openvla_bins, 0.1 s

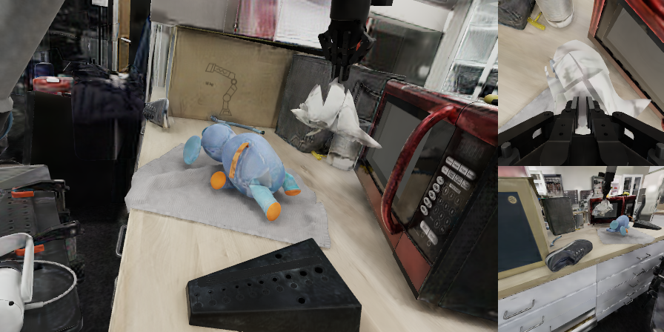R 202 -205 656, 0 86 50, 63 39 -67, 10. Camera 297, 18 -91 -36

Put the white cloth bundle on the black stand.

124 135 106 127 135 131 1
